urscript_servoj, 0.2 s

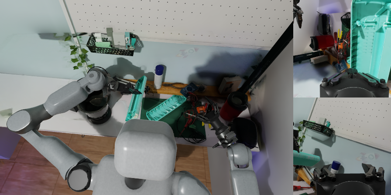R joints 53 -39 -70 133 67 -3 -31, 406 -290 352, 83 55 6, 50 -79 37, 81. L joints 126 33 -112 -106 -11 -30 43, 475 27 282, 22 -77 -61, -3 61 -79, 2. Camera -114 -40 1119, 56 3 -83, 9 -100 2
servoj([0.9302, -0.6776, -1.2302, 2.3170, 1.1630, -0.0578, -0.5327]) # right
rq_move(23) # right
servoj([2.1944, 0.5714, -1.9581, -1.8560, -0.1892, -0.5298, 0.7557]) # left
rq_move(250) # left

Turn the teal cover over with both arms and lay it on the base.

servoj([0.9428, -0.6361, -1.2914, 2.3290, 1.1215, 0.0050, -0.4786]) # right
rq_move(24) # right
servoj([2.2038, 0.5680, -1.9789, -1.8416, -0.2339, -0.4973, 0.7044]) # left
rq_move(255) # left
